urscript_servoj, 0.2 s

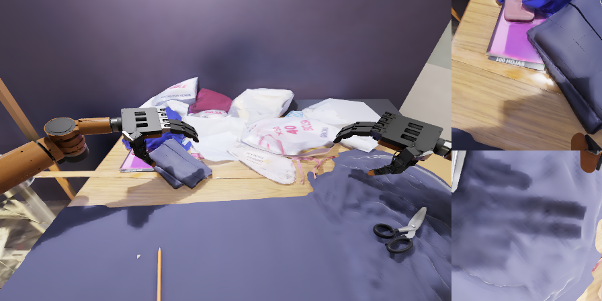R joints 20 0 108 83 -115 -65 11, 619 -493 166, 13 11 -98, -98 -15 -15, 131, tips -97 -54 163, -165 -191 134, -142 -215 130, -37 -90 42, -19 -109 35. L joints -128 -36 -61 80 -136 -36 -94, 691 239 147, 1 1 -100, 85 -53 1, 151, tips -96 47 167, -184 208 114, -160 232 110, -37 90 43, -18 109 35. Torso joints 610. Base. Camera 92 0 600, 80 0 -60, -1 -100 0
servoj([0.3404, 0.0062, 1.8802, 1.4431, -2.0093, -1.1396, 0.1928]) # right
rq_move(33) # right
set_thumb([-0.097, -0.054, 0.163]) # right
set_index([-0.165, -0.191, 0.134]) # right
set_middle([-0.142, -0.215, 0.130]) # right
set_ring([-0.037, -0.090, 0.042]) # right
set_little([-0.019, -0.109, 0.035]) # right
servoj([-2.2343, -0.6207, -1.0670, 1.3993, -2.3819, -0.6343, -1.6401]) # left
rq_move(0) # left
set_thumb([-0.096, 0.047, 0.167]) # left
set_index([-0.184, 0.208, 0.114]) # left
set_middle([-0.160, 0.232, 0.110]) # left
set_ring([-0.037, 0.090, 0.043]) # left
set_little([-0.018, 0.109, 0.035]) # left
set_torso([0.610])
set_base([0.000, 0.000, 0.0000])

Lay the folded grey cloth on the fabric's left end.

rq_move(34) # right
set_middle([-0.142, -0.215, 0.129]) # right
set_ring([-0.037, -0.090, 0.043]) # right
servoj([-2.2954, -0.6032, -0.9671, 1.3958, -2.3770, -0.5499, -1.6903]) # left
set_thumb([-0.095, 0.046, 0.167]) # left
set_ring([-0.037, 0.091, 0.043]) # left
set_base([0.000, 0.000, 0.0006])
